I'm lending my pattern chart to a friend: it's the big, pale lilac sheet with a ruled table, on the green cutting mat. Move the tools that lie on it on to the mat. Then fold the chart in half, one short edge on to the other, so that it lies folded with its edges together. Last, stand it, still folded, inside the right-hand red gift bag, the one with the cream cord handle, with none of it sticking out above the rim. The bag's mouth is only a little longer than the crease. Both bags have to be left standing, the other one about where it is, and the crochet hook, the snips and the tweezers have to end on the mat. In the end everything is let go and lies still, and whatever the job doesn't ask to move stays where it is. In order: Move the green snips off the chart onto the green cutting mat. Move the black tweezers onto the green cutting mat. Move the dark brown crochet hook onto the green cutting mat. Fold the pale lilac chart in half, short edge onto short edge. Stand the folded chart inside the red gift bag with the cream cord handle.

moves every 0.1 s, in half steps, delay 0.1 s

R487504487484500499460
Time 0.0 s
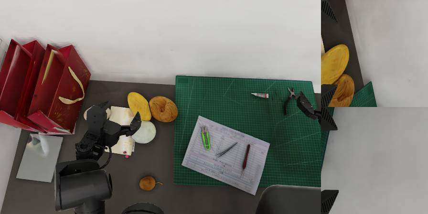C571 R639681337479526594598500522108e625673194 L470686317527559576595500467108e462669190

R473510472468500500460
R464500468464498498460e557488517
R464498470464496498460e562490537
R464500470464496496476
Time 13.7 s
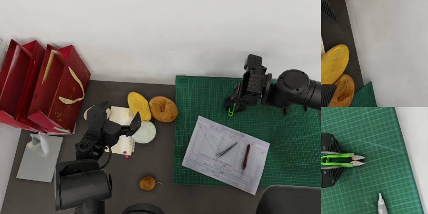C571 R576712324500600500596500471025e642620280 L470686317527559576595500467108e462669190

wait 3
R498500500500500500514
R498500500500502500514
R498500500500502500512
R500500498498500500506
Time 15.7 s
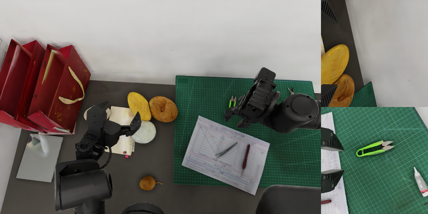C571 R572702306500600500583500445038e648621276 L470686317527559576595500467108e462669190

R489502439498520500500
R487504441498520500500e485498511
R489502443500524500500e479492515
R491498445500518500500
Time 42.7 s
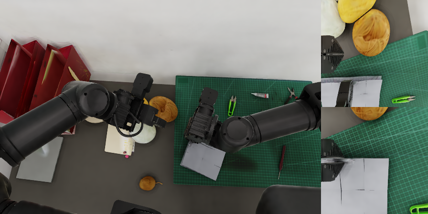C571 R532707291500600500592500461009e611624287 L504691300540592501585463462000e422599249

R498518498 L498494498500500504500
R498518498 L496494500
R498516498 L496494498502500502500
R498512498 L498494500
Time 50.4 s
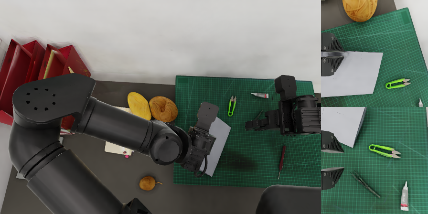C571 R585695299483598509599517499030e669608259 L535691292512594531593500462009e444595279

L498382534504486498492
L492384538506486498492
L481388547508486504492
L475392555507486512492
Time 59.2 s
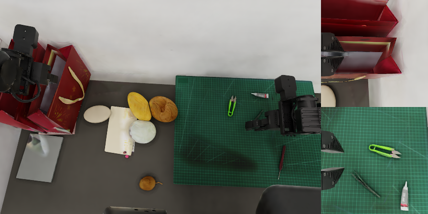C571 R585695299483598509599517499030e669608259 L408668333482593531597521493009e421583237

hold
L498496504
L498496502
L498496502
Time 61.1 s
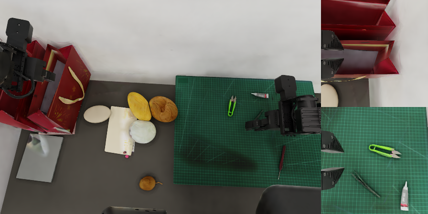C571 R585695299483598509599517499030e669608259 L407660333482594530598521492015e423578238

L500442502
L500478504
hold
hold
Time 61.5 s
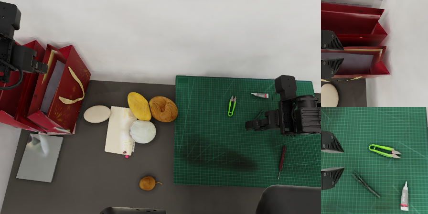C571 R585695299483598509599517499030e669608259 L407650333482593531597521493015e426572238

hold
hold
hold
hold
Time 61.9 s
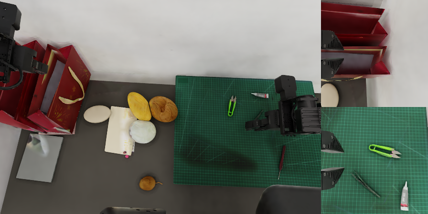C571 R585695299483598509599517499030e669608259 L407650333482594531597521493015e426572238

hold
hold
hold
hold
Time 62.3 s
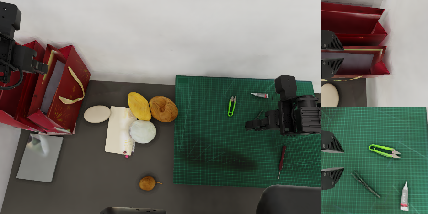C571 R585695299483598509599517499030e669608259 L407650333482594531597521493015e426572238

hold
hold
hold
hold
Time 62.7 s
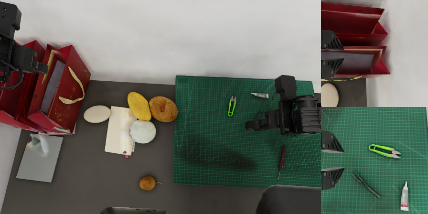C571 R585695299483598509599517499030e669608259 L407650333482594531598521493015e426572238

done
